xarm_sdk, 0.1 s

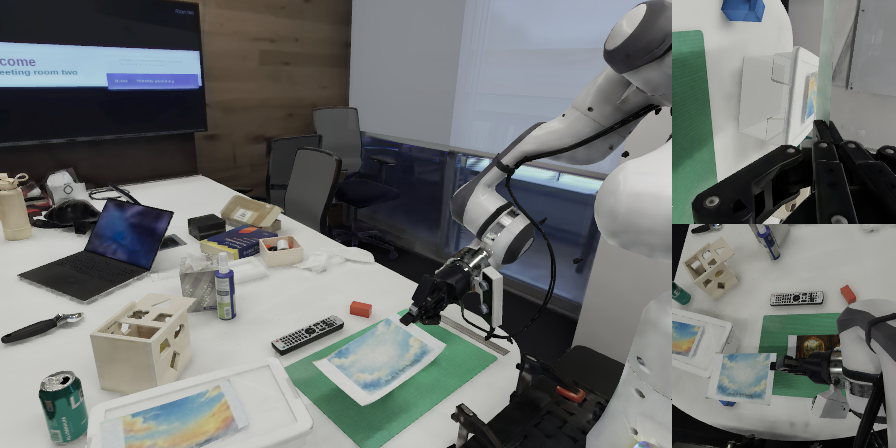R 414 -15 200, 5 94 -32, -2 32 95, 2. Camera -35 570 662, 71 -62 -34, -65 -76 2
arm.set_servo_cartesian([413.6, -15.4, 199.9, 108.9, 1.8, 177.8])
arm.set_gripper_position(21)

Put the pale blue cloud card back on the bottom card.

arm.set_servo_cartesian([420.9, 25.4, 203.7, 111.6, -0.3, 176.8])
arm.set_gripper_position(0)
